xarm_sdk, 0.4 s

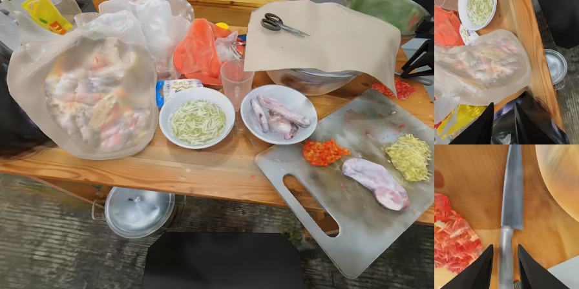R 664 -495 22, 24 30 -92, 88 -46 8, 29. L 387 352 212, 33 -41 -85, -79 36 -49, 24. Base. Camera 218 25 380, 50 0 -87, 1 -100 0
right.set_servo_cartesian([663.6, -495.3, 22.3, 174.9, -21.8, 64.5])
right.set_gripper_position(244)
left.set_servo_cartesian([386.9, 351.8, 212.1, -150.1, -12.0, -121.4])
left.set_gripper_position(208)
base.move(0.0, 0.0, 0.0)

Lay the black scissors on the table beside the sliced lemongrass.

right.set_servo_cartesian([657.3, -500.0, 73.9, 174.9, -21.5, 65.8])
right.set_gripper_position(246)
left.set_gripper_position(219)
